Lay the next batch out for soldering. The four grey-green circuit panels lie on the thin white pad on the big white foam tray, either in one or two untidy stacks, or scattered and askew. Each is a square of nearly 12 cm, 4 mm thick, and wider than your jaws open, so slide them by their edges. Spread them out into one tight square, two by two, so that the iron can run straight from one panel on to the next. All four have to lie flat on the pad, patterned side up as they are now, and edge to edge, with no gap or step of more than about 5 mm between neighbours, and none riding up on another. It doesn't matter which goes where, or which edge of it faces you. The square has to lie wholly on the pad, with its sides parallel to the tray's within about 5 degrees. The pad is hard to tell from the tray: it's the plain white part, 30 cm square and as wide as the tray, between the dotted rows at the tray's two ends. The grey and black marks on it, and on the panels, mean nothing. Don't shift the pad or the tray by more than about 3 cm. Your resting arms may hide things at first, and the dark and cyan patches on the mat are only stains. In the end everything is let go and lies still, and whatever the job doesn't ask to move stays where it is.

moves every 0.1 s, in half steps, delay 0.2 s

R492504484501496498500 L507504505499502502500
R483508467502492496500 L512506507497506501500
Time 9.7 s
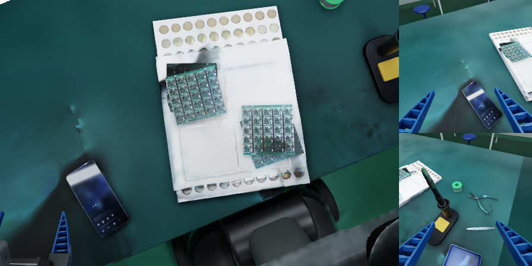C585 R638666316437559550562501578101e657622220 L427665230500557582600502499101e480642142

R477514451503488493471 L519510512497508503500e490472478
R473516445503486493471e499482456 L520510515496510505500e485466472
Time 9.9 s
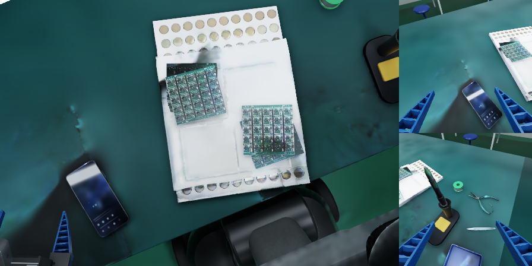C585 R637666314436559549561500579101e657622218 L428665230500558582600503498101e479642142

R465518438504482491482e498476454 L530516512492514503500
R461524432502480490500 L528514516492514503500
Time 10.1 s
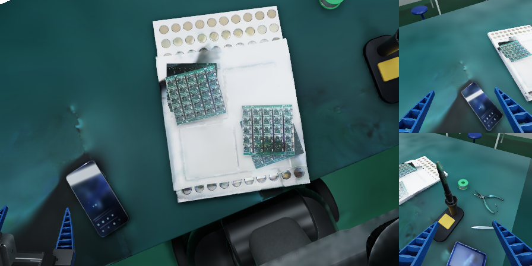C585 R634667309435560547557497582082e656622215 L429666232501558581600504495101e478640140

R449526431505478489500 L529514519493516506500
R442526431505476487500 L533514520492518508500e474476489
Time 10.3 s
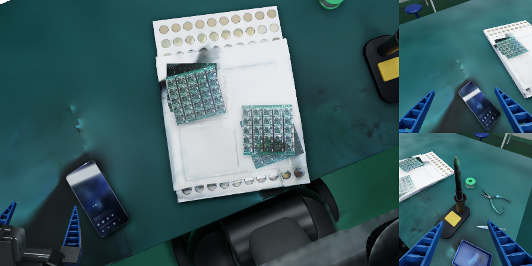C585 R630669303434561544551493586072e656620210 L432668233504561579599505491101e477638139

R430528434506472485500e490482461 L535516521491520507500e466470488
R424530438507468483500e495478470 L538520518488522508500
